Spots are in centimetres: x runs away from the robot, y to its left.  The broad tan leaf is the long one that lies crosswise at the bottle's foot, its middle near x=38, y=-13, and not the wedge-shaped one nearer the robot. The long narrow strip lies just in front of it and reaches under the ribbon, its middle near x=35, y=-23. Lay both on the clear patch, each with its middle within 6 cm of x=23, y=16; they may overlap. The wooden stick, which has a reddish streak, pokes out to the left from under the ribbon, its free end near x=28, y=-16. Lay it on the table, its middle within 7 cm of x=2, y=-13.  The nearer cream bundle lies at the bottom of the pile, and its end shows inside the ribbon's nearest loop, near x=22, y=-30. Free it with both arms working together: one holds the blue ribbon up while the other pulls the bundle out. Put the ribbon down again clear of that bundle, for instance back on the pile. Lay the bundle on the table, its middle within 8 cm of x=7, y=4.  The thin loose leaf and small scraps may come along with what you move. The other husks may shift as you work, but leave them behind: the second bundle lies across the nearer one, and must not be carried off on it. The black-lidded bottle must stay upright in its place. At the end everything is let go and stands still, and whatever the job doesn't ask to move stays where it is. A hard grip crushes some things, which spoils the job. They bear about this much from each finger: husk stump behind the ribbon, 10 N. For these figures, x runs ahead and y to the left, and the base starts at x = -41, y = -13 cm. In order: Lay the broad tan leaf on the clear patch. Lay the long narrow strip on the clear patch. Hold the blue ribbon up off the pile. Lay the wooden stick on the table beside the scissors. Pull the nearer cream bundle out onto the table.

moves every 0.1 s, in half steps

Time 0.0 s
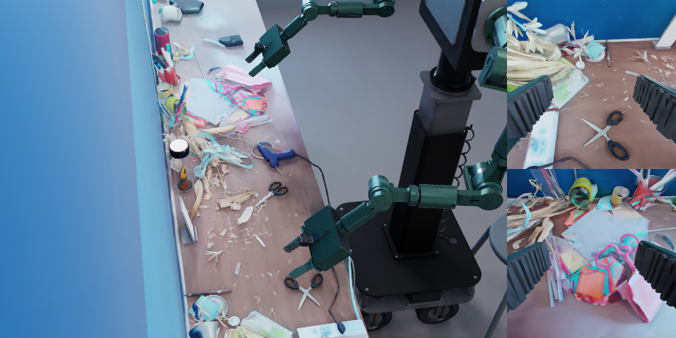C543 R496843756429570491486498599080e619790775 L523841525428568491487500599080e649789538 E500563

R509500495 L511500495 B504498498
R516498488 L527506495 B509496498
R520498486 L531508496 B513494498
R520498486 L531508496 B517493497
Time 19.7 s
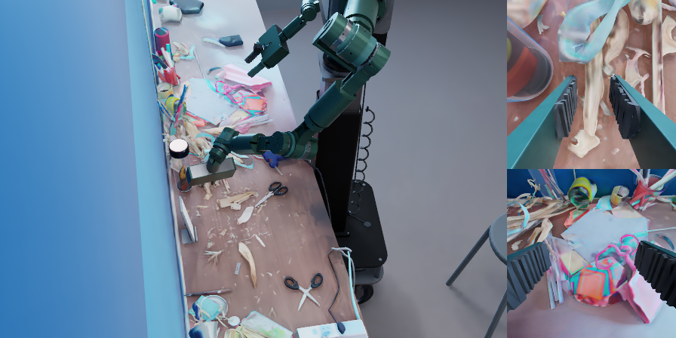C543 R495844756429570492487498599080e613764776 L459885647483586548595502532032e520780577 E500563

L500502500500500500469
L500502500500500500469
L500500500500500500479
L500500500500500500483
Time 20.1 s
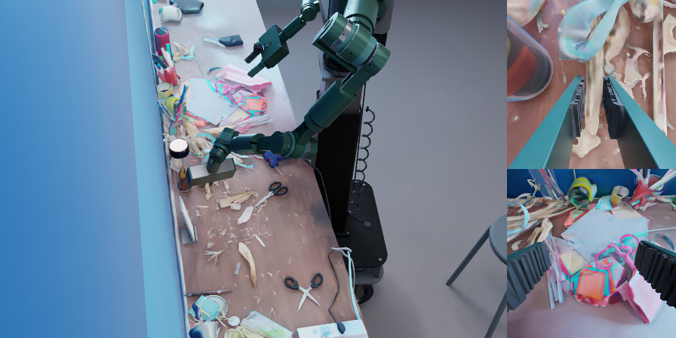C543 R495844756429570492487498599080e613764776 L459886646482586547595502531018e520780577 E500563

L500500500500500500483
L500500500500500500483
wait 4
L500492492500500500506
L503486482
L505484462492502496500
L507482448486506494500
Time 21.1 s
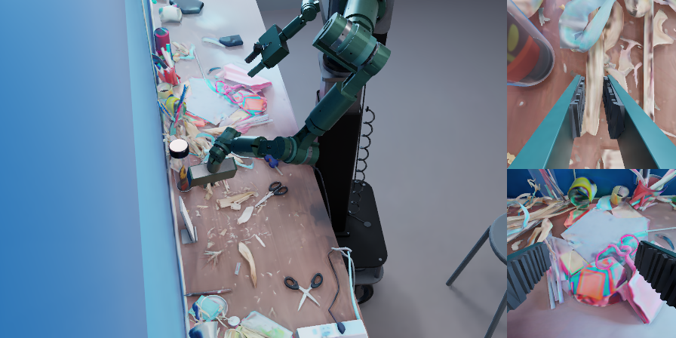C543 R495844756429570492487498599080e613764776 L461883642485588545595500530018e520780570 E500563

L510480436488506496500
L514478428490504496500
L522480417492504496500
L529482407494502498500
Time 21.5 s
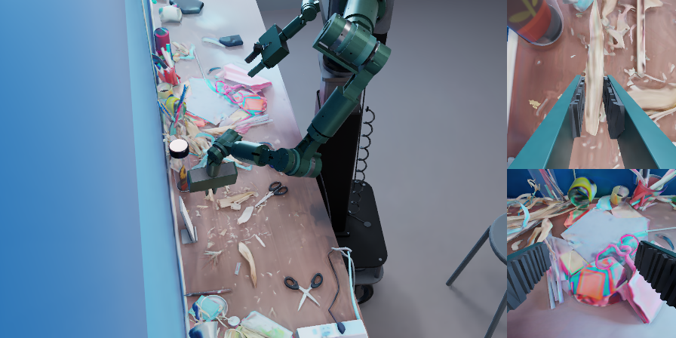C543 R495844756429570492487498599080e613764776 L464877626489591540596500527018e523778556 E500563

L547488397498502500500
L559492392502502502500
L567494390504502500500
L569496388506502500500
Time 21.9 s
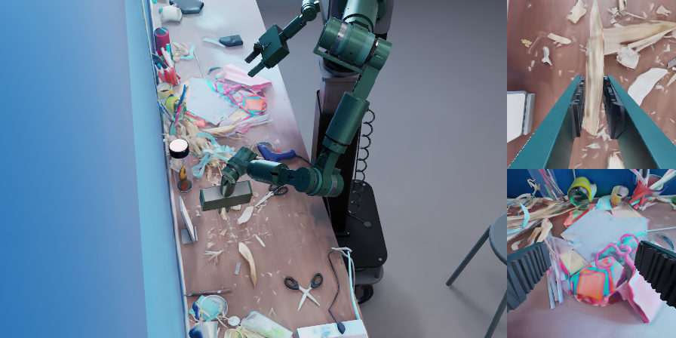C543 R495844756429570492487498599080e613764776 L477875603489590542597500524018e535774535 E500563

L569496388506500500500
L571496390504500500500
L571496390504500500500
L571496390506500500500
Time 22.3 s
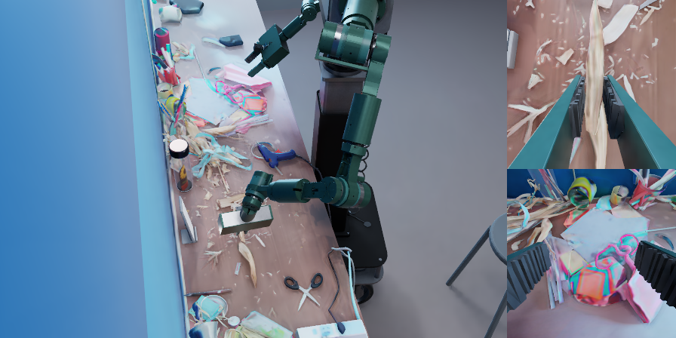C543 R495844756429570492487498599080e613764776 L491874580489588546597500523018e548765518 E500563

L569494394506500500500
L567494398504500500500
L552514419
L542532439502498498500
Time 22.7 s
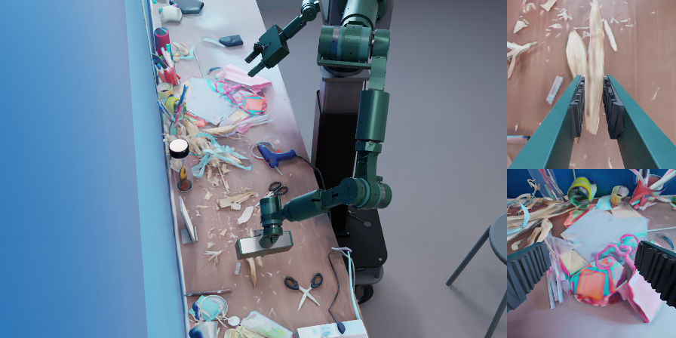C543 R495844756429570492487498599080e613764776 L503876560489587548598501522018e557758511 E500563

L529538463
L517540478
L508534490
L502524500
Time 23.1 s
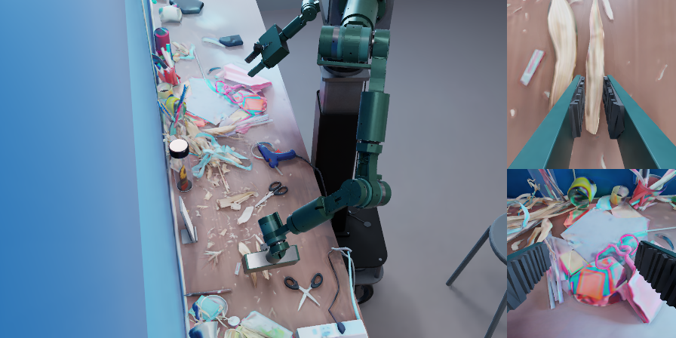C543 R495844756429570492487498599080e613764776 L507883555489587548597500522018e559763515 E500563

L498512502
hold
hold
hold
hold
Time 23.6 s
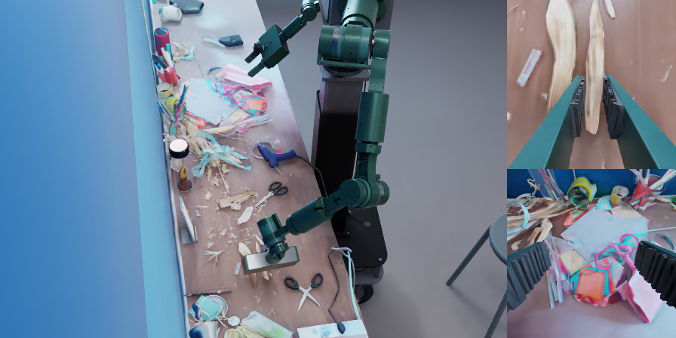C543 R495844756429570492487498599080e613764776 L507884555489587548597500522018e559764516 E500563

L500498500500500500517
L500498500500500500517
L500500500500500500509
Re498504516 L500498500
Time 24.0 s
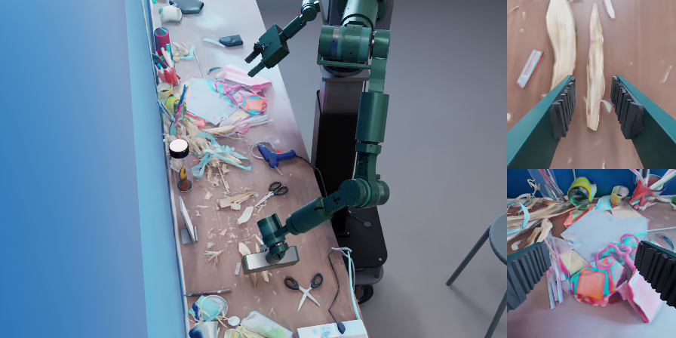C543 R495844756429570492487498599080e613764776 L507884555489587549597500522035e559764516 E500563

Re498506518 L500484500
L500470502
R490504488502494498460 L498450512
R483506476504488496460 L495434520
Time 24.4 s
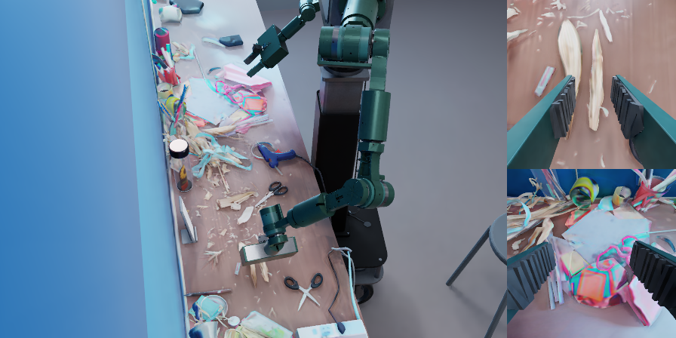C543 R494844755430571491485497599070e612765778 L506877558488586549597499524035e560759512 E500563

R467510455506482494462 L487452546
R456514437508476490473 L476476567498500500500
R448512431508472490485 L466488593496500502500
R446514431510472490495e408560514 L459496611496500502500
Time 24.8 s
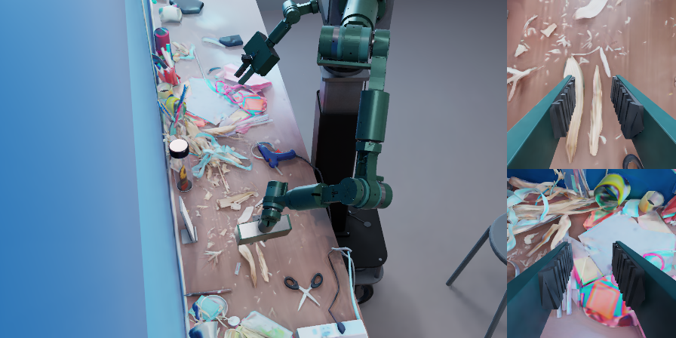C543 R485847740439577482464494593035e597776777 L501871574489588547597499525035e556760512 E500563

R446514433512472490500e398556513 L457498617496500502500
R446512433512472490500 L455498617
R446514437510474490500 L457498619498500500500
R444516436510474490500 L459500619498498500500
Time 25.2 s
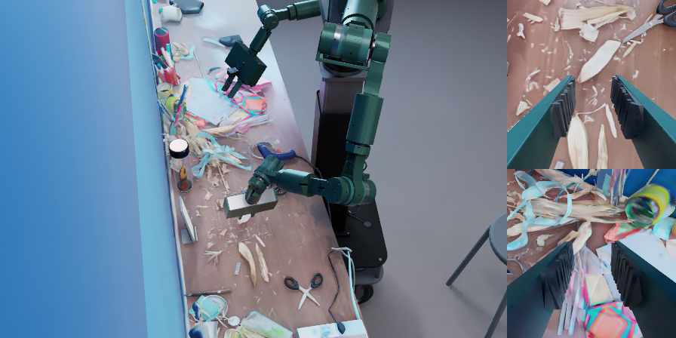C543 R475851724451583475443491582034e575785775 L492871600488589545596499526035e550772527 E500563

R444516438512476490500e378524497 L457498619498498502500
R444516438512478492500e376516495 L459498621496498500500
R445518451510484496500 L459498619
R451520459506492498500 L457496619498498500500
